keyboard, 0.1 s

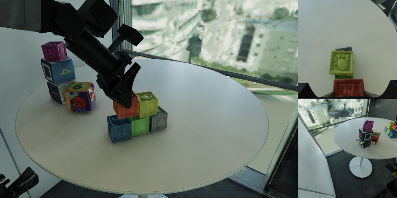R -60 257 449, 63 73 27, 40 -1 -91, 45. Camera 374, 1 49 87, 100 -2 0

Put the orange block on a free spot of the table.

> d20 r5 s10 q1 x12
